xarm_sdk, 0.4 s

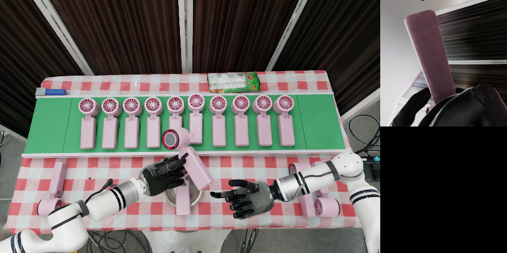R 294 -84 244, 44 79 43, -27 57 -77, 64, tips -33 88 123, -47 140 135, -42 84 79, -49 82 58, -69 84 49. L 372 10 239, 55 -66 51, 47 -26 -84, 30, tips 15 97 113, 36 122 138, 40 86 94, 46 86 65, 62 90 52. Camera 209 -6 889, 37 1 -93, 3 -100 0
right.set_servo_cartesian([293.9, -84.3, 244.1, -60.8, 27.8, -14.4])
right.set_gripper_position(517)
right.move_thumb(-33.4, 88.2, 122.8)
right.move_index(-47.1, 139.8, 135.3)
right.move_middle(-41.6, 84.1, 79.4)
right.move_ring(-49.5, 82.2, 57.6)
right.move_little(-68.6, 83.6, 49.1)
left.set_servo_cartesian([371.5, 9.7, 238.9, -58.9, 9.4, -134.5])
left.set_gripper_position(248)
left.move_thumb(15.2, 97.1, 113.0)
left.move_index(36.4, 121.8, 138.0)
left.move_middle(39.7, 85.6, 94.1)
left.move_ring(45.8, 85.9, 65.4)
left.move_little(62.3, 90.1, 52.4)

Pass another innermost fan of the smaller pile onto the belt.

right.set_servo_cartesian([292.4, -84.4, 245.1, -60.4, 28.4, -13.9])
right.set_gripper_position(570)
right.move_thumb(-33.2, 88.7, 122.3)
right.move_index(-47.2, 139.0, 135.3)
right.move_middle(-41.5, 84.1, 79.4)
left.set_servo_cartesian([366.3, -10.0, 256.8, -53.8, 3.9, -135.4])
left.set_gripper_position(61)
left.move_thumb(15.2, 97.1, 113.1)
left.move_index(36.3, 121.5, 137.9)
left.move_little(62.3, 90.2, 52.3)
